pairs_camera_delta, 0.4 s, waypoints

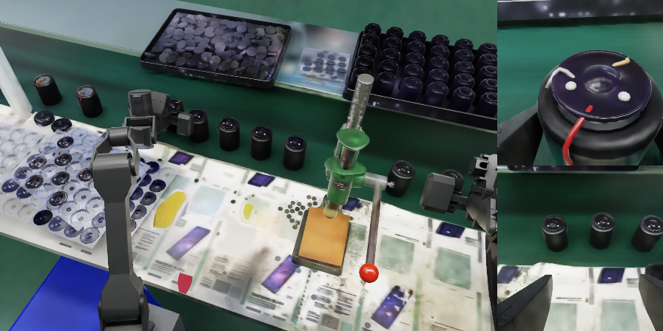R 403 54 745, 24 -15 96, 95 23 -20, 55. L -229 -160 1239, 27 -38 89, 95 24 -18, 61. Camera 891, 0 -64 -77

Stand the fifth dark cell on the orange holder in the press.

R: position x=+0 y=+0 z=+0 rotation rx=+0.1 ry=+0.0 rz=+0.0 grip=+1 | L: position x=-10 y=+8 z=-101 rotation rx=+0.4 ry=+0.5 rz=+0.5 grip=-16
